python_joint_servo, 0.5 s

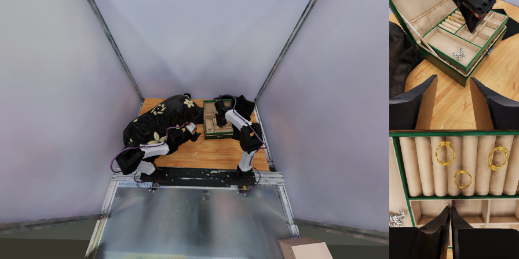R joints 21 108 85 -48 9 15, 380 -179 92, 36 -2 -93, 7 -100 5, 3. L joints -48 78 31 40 0 1, 279 -1 168, 67 -73 -14, -74 -67 -1, 45. Camera -174 -5 949, 51 3 -86, 3 -100 -2
right.servo_j([0.359, 1.876, 1.484, -0.830, 0.151, 0.258])
right.gripper.move(0.003)
left.servo_j([-0.844, 1.368, 0.534, 0.701, -0.002, 0.015])
left.gripper.move(0.045)

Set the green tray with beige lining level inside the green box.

right.servo_j([0.372, 1.886, 1.442, -0.771, 0.154, 0.262])
right.gripper.move(0.000)
